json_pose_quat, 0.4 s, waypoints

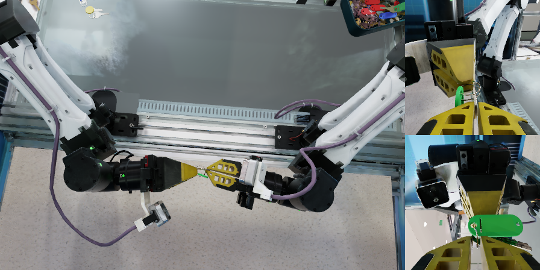R 135 -20 243, -14 99 1, -3 1 -100, 5. L 132 18 232, -18 -98 0, -98 18 0, 2. Camera 168 4 752, -20 -2 -98, -8 100 0
{"right": {"position": [0.135, -0.020, 0.243], "rotation": [0.708, -0.702, -0.041, 0.060], "gripper": 0.005}, "left": {"position": [0.132, 0.018, 0.232], "rotation": [0.543, 0.455, -0.544, 0.451], "gripper": 0.002}}

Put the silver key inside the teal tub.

{"right": {"position": [0.094, -0.018, 0.247], "rotation": [0.704, -0.689, -0.123, 0.120], "gripper": 0.000}, "left": {"position": [0.100, 0.018, 0.236], "rotation": [0.575, 0.405, -0.579, 0.413], "gripper": 0.000}}
